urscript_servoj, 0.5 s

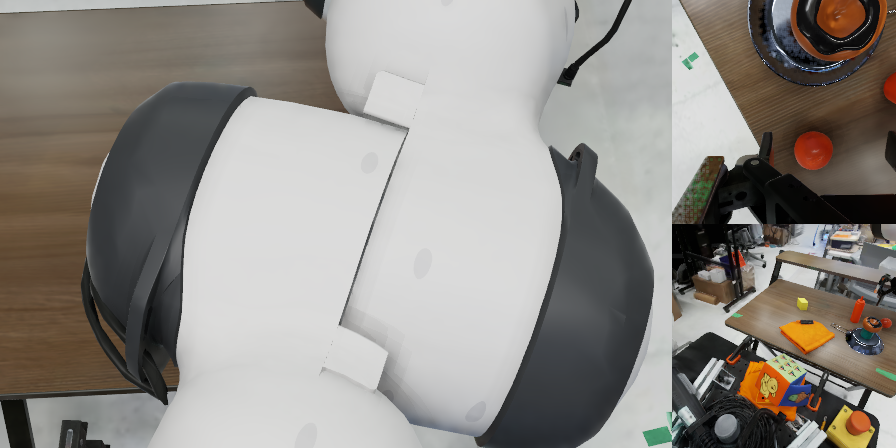R joints -21 45 5 -86 -5 132 5, 687 -210 103, 2 0 -100, 34 94 1, 80. Camera 88 -87 930, 47 0 -88, 1 -100 0
servoj([-0.3701, 0.7888, 0.0870, -1.4983, -0.0871, 2.3041, 0.0956])
rq_move(22)

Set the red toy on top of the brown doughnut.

servoj([-0.3561, 0.9857, 0.0802, -1.1879, -0.0875, 2.1691, 0.0884])
rq_move(23)
